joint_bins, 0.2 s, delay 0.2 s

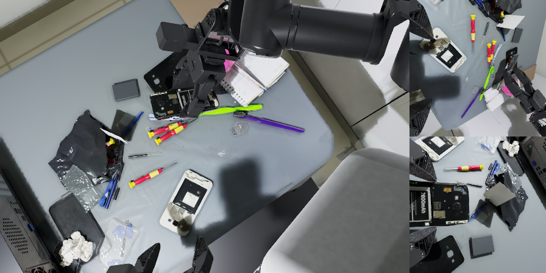R joints -53 -27 66 -81 -36 53 43, 445 2 81, -8 59 -81, 90 -30 -30, 74. L joints 60 18 20 -159 37 58 -16, 185 147 157, 48 -54 -69, -36 -84 41, 92. Camera 197 84 1040, 15 -10 -98, -53 -85 0

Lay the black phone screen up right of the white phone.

143 127 100 130 99 148 111 151 103 113 134 152 158 151 128 255
